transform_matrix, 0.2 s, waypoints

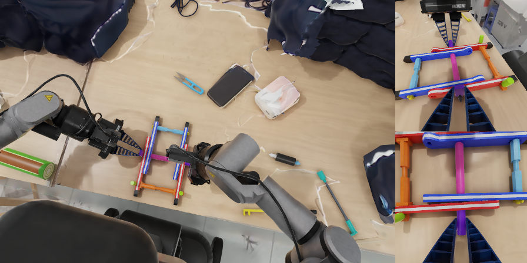R 278 -80 19, -2 36 -93, 100 5 0, 14. L 271 97 46, -11 -87 -49, -99 12 2, 16. Camera 189 -120 911, 21 6 -98, 26 -97 0
right matrix: -0.050 0.998 -0.022 0.278 0.931 0.055 0.361 -0.080 0.362 -0.002 -0.932 0.019; gripper: 0.014
left matrix: -0.044 -0.992 -0.115 0.271 -0.486 0.121 -0.866 0.097 0.873 0.018 -0.487 0.046; gripper: 0.016

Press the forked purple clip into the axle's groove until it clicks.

right matrix: -0.051 0.998 -0.023 0.278 0.931 0.056 0.362 -0.079 0.363 -0.003 -0.932 0.019; gripper: 0.024
left matrix: -0.054 -0.992 -0.110 0.270 -0.482 0.122 -0.867 0.097 0.874 0.006 -0.485 0.044; gripper: 0.027
